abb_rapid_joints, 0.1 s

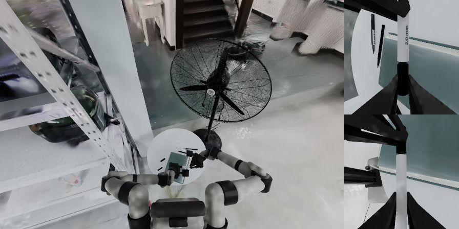R joints -48 63 -68 -110 33 26 -56, 330 -113 91, -25 60 -76, 92 -8 -37, 14. L joints -43 45 -90 -130 -8 53 2, 331 -20 88, 54 -41 -74, -79 7 -61, 14. Camera -73 2 1182, 64 1 -77, -3 -100 -3
T_ROB_R: MoveAbsJ [-47.9,62.9,-67.5,-109.7,33.2,25.7,-56.1], vmax, fine, tool0;
T_ROB_R: g_MoveTo 14.2;
T_ROB_L: MoveAbsJ [-42.6,44.8,-89.6,-129.6,-7.9,52.5,1.5], vmax, fine, tool0;
T_ROB_L: g_MoveTo 14.1;

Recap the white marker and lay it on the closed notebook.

T_ROB_R: MoveAbsJ [-47.9,61.8,-67.4,-109.7,33.4,26.6,-55.8], vmax, fine, tool0;
T_ROB_R: g_MoveTo 0.0;
T_ROB_L: MoveAbsJ [-41.6,41.7,-89.1,-128.9,-7.7,54.8,1.5], vmax, fine, tool0;
T_ROB_L: g_MoveTo 0.0;
